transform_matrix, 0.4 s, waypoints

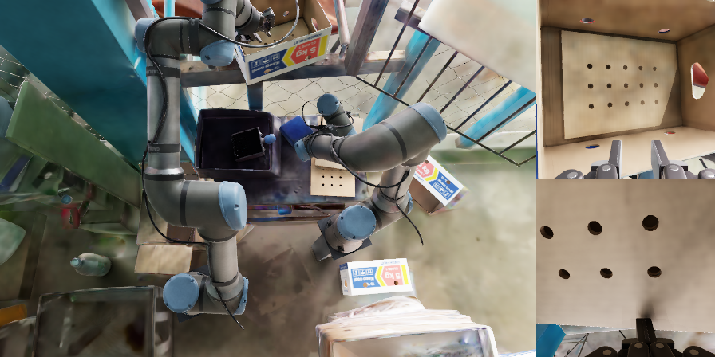R 470 -484 627, 20 -36 -91, 60 78 -18, 0. L 583 -200 1127, 17 -44 -88, -3 -90 44, 27. Camera -101 50 2031, 28 -11 -95, -36 -93 0
right matrix: -0.772 0.605 0.198 0.470 0.515 0.777 -0.363 -0.484 -0.373 -0.178 -0.911 0.627; gripper: 0.000
left matrix: 0.986 -0.025 0.166 0.583 0.051 -0.897 -0.440 -0.200 0.160 0.442 -0.883 1.127; gripper: 0.027

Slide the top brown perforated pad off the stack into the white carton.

right matrix: -0.771 0.605 0.198 0.469 0.516 0.776 -0.363 -0.484 -0.373 -0.178 -0.911 0.627
left matrix: 0.983 -0.034 0.182 0.581 0.053 -0.889 -0.454 -0.197 0.178 0.456 -0.872 1.138; gripper: 0.028
